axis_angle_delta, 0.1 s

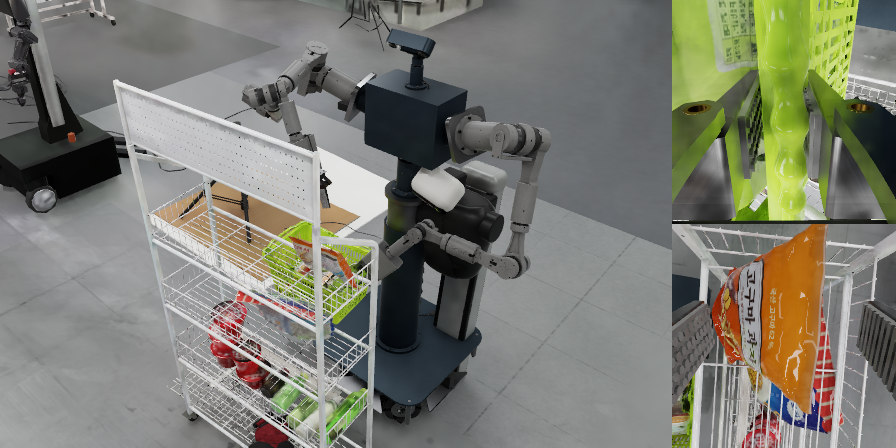R 499 93 287, 3 37 -93, 98 15 9, 70. L 215 -3 -169, 10 -60 -80, -11 79 -61, 17. Camera 1488 1054 1192, -61 -55 -56, -67 74 0

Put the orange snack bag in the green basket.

right position: -0.4 -0.1 0.0; rotation: -0.03 0.49 -0.87 4.7; gripper: 7.2
left position: 0.0 0.0 0.0; rotation: -0.47 0.86 0.19 0.1; gripper: 0.0
